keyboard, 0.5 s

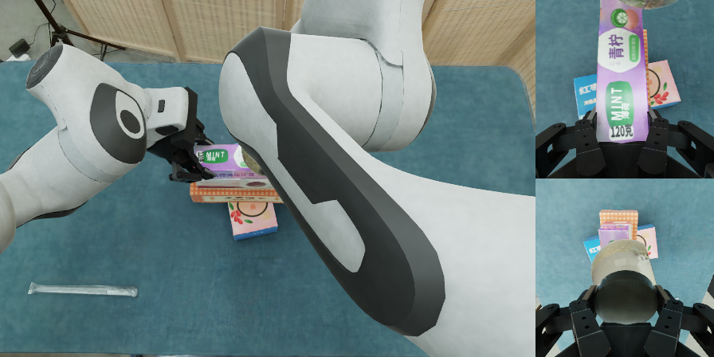R 14 538 280, -26 97 1, 1 1 -100, 61. L -107 684 301, 50 87 0, 1 -1 -100, 48. Camera 852, 1 93 36, 100 -1 0

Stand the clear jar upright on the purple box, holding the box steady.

R> a25 f22 w10 x40 L> x41
